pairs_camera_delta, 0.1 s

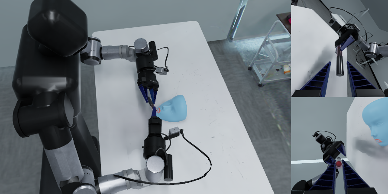R 42 57 1086, 10 -78 62, 3 62 78, 17. L 24 20 1116, 17 89 -42, -67 -21 -71, 44. Camera 1144, 0 -56 -83

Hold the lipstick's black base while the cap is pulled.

R: position x=+0 y=+0 z=+0 rotation rx=+0.0 ry=+0.0 rz=+0.1 grip=-17 | L: position x=+0 y=+1 z=+0 rotation rx=+0.0 ry=-0.1 rz=+0.0 grip=-1
